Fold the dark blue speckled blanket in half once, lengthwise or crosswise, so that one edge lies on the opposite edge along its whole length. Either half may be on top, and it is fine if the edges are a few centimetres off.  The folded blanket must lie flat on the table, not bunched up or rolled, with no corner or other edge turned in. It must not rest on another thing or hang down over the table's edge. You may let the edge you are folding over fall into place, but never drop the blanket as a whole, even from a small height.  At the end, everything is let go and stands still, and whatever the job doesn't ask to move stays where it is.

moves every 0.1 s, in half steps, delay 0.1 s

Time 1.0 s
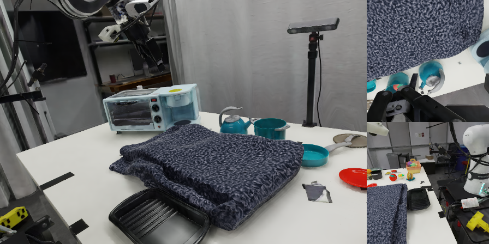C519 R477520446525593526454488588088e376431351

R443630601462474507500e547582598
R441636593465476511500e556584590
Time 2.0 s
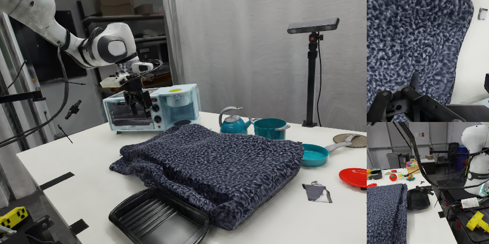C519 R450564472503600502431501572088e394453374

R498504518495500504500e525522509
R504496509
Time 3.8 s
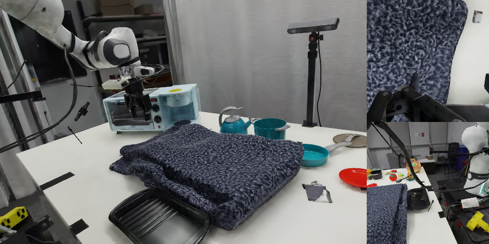C519 R448569474500600499430501572088e398458376

R499604521
R502584523
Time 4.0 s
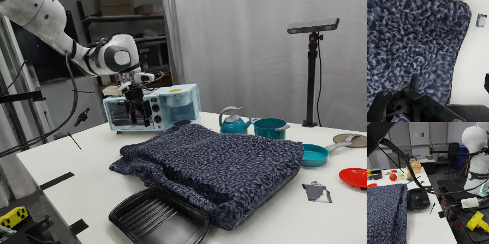C519 R447575474500600497430502571088e398461378

R502578523507502500500
R501570524507502500500
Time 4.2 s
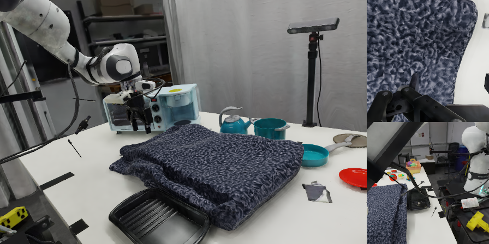C519 R447582474501600496430503571088e398465379

R501564524509502501500
R501552524509502501500
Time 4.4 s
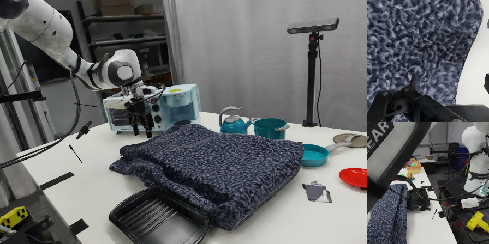C519 R447587474501600496429504571088e398468381

R502546523509502501500
R502538523509504501500
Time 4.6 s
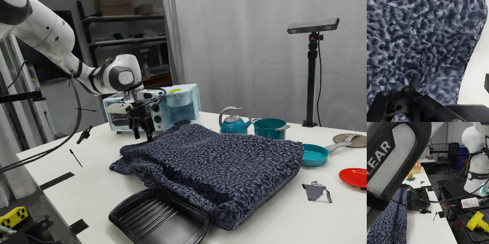C519 R447591474501600496429504571088e399471382

R500534522511504502500
R502530520510502504500
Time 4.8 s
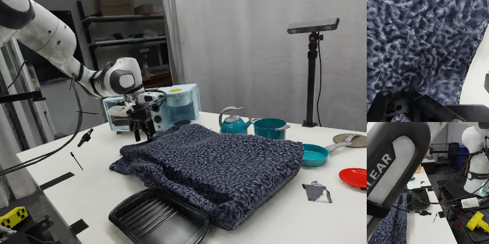C519 R447594475501600496429504571088e399473382

R503526518508502503500
R503524518509502501500
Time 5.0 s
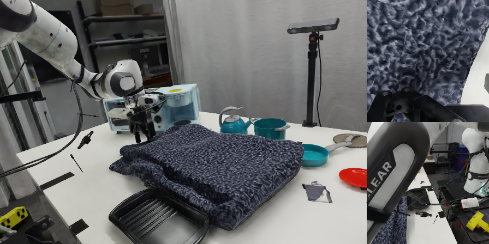C519 R447596475501600496430504571088e399474382

R503522518509502501500
R500524519509502501500
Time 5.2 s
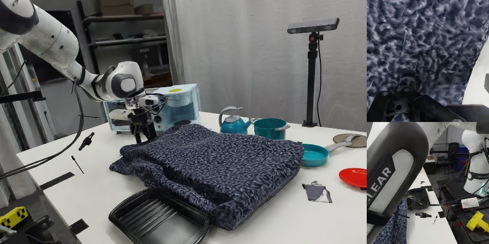C519 R447597475501600496430504571088e400475383

R500520519509502501500
R501516517511502502460
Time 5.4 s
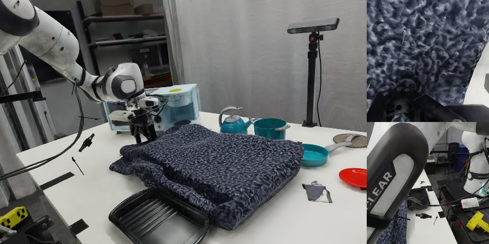C519 R447598475501600495430504571088e400476383

R501512517511502502460
R500510519511502502460
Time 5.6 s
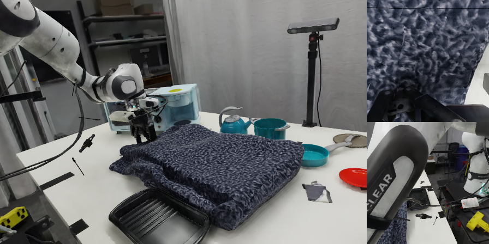C519 R448598475501600496430504571080e400476383

R493514519510502504460
R487518517508500503460
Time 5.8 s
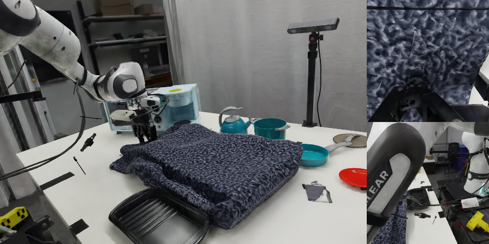C519 R449597475501600496430503571060e401476383

R492522509506500502460
R497526501506502502460
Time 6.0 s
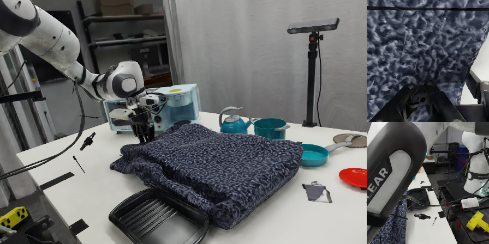C519 R447596477501600498430502571041e400476383

R504530493504502500464
R510532488503502499474
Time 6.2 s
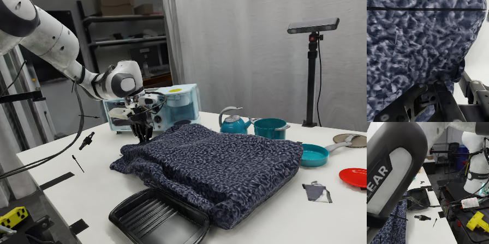C519 R445596479500600499430501571021e400476383

R516534482501502498484
R516532482501500498487
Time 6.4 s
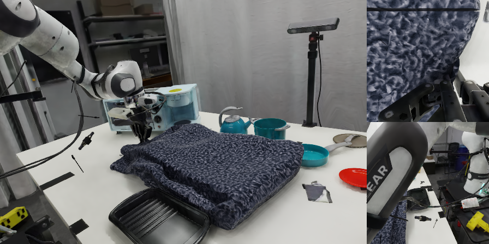C519 R445596479499600499430500572013e400476383

R516532482501500498487
R516532482501500498487
R516532482
R516532482
R516532482
R516532482
R516530482
R516532482
R516532482
R516532482
R516530482
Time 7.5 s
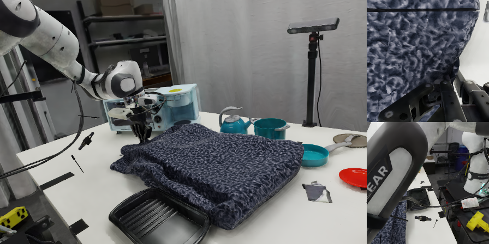C519 R445596479499600499431500572013e400476383

R516530482
R516530482
R516530482
R512510484
R508488484
R502452482
R497416482501496498490
R497374472
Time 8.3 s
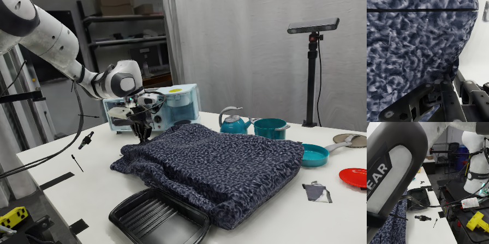C519 R445594479499600499431500572012e400475383

R497342460501494498490
R497324448500492500490
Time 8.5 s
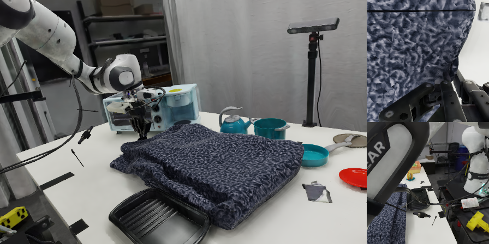C519 R446588479500600499431501572012e399471381

R491362454502494501490
R487360454503492502490
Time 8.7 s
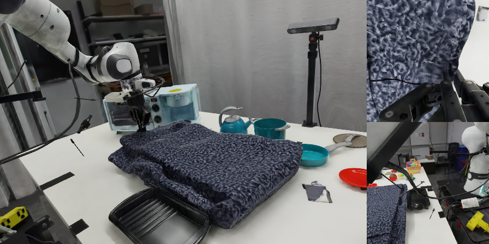C519 R448577477501600498431502572012e398464379

R491358454503490502490
R498344451502488501490
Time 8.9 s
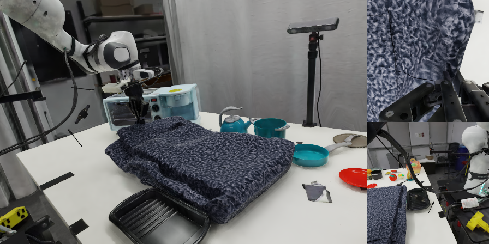C519 R448568475501600499431502572011e397458376

R519336441503490502490
R535336430503490502490
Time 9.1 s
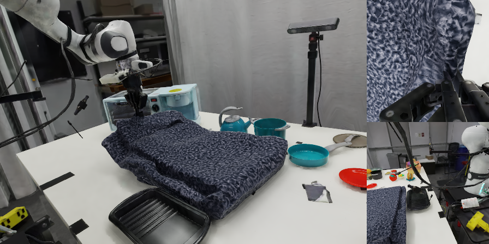C519 R449559472502600498430503572010e397452373

R555350417504490505490
R570366409504490505490
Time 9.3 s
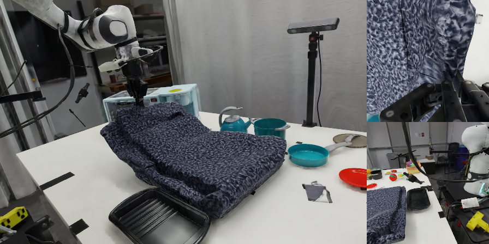C519 R453548469502600498430503571010e398447369

R569392414504490505490
R565416420505490503490
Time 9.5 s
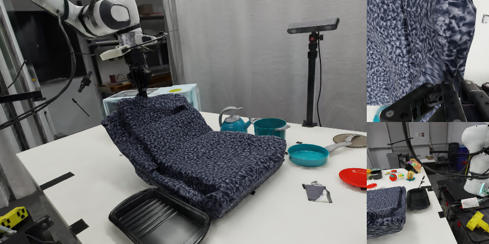C519 R460539463502600498429503571010e399442364

R558432428505490503490
R537452445505490503490
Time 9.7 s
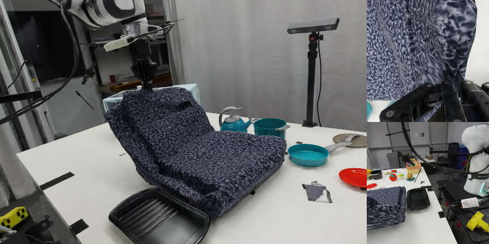C519 R466534458501600498429503570010e401439361

R539458446505490503490
R545460444505492503490
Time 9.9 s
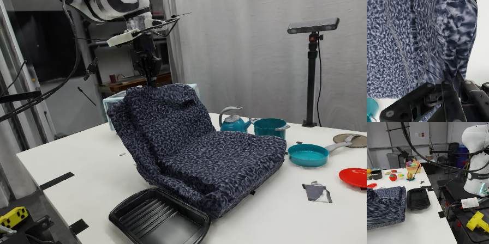C519 R470531454501600498428502570010e402438359

R557458437505492503490
R549462446505492503490
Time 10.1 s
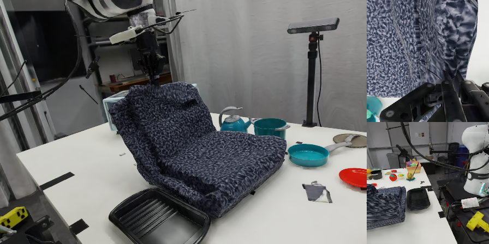C519 R473530451501600498428502569010e403437358

R552466441507492504490
R553470439508492505490
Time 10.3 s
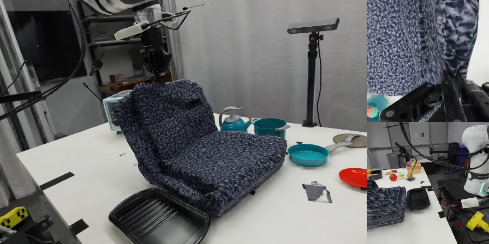C519 R478528447500600498428502569010e405436357

R557474432510492506490
R545476444510492506490
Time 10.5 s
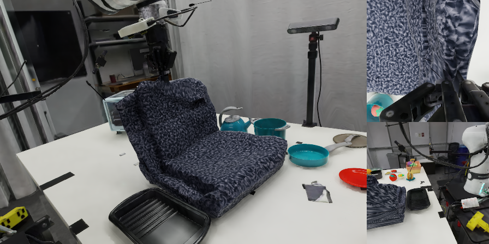C519 R483527443500600498427501569010e406436355

R545484444514492509490
R544492445514494511490
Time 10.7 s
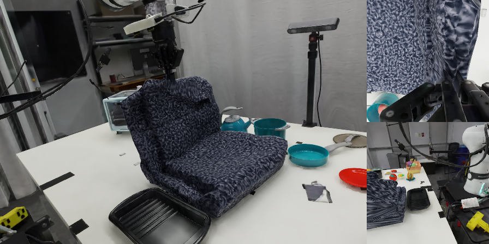C519 R488526438500600498427501568010e408435354

R549500441517494513490
R538500451516494512490
